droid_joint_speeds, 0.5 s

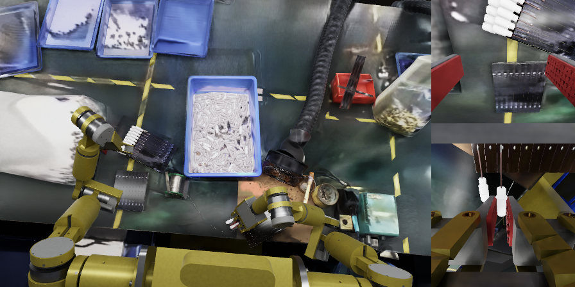R joints -72 98 -165 124 35 -117 -23, 181 -56 66, -21 27 -94, -85 -53 4, 10. L joints -122 -84 109 -116 -25 143 -33, 413 421 131, 1 0 -100, -2 -100 0, 83. Camera 79 30 1268, 34 1 -94, 8 -100 2

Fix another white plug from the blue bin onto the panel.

[-0.10, 0.03, 0.01, -0.01, -0.10, -0.05, -0.07, 0.91, 0.00, 0.00, 0.00, 0.00, 0.00, 0.00, 0.00, 0.00]
